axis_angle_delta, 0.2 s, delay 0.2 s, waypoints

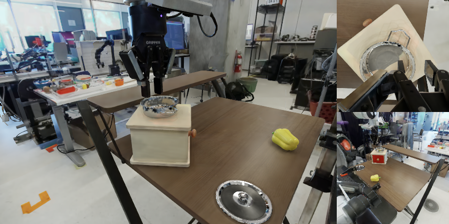R 656 320 184, -2 2 -100, -10 99 3, 36. Camera 342 559 287, 69 -62 -37, -68 -73 -4

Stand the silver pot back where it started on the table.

position: 1.8 1.1 -2.2; rotation: -0.79 -0.47 -0.39 1.8; gripper: 3.6
